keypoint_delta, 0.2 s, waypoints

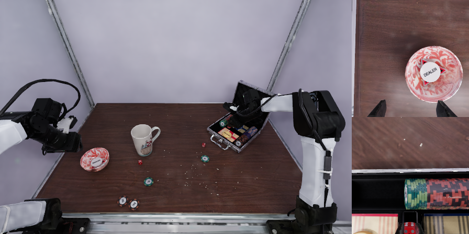R 297 602 673, -37 83 42, 75 1 66, 15. L -400 501 420, -1 91 41, 100 0 3, 57. Camera 652, 0 63 77, 100 0 0

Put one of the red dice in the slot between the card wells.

R499511501512499512490499493 L501500500493500500503499500
